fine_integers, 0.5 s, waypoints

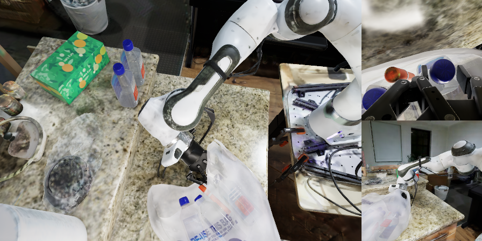R 457 277 33, -72 48 -49, -68 -64 36, 44. Camera 582 451 808, 2 -44 -90, -100 -7 1
45691,27657,3325,-23079,12949,15401,4441

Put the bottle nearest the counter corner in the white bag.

49597,25466,5696,-24761,11117,14157,4369
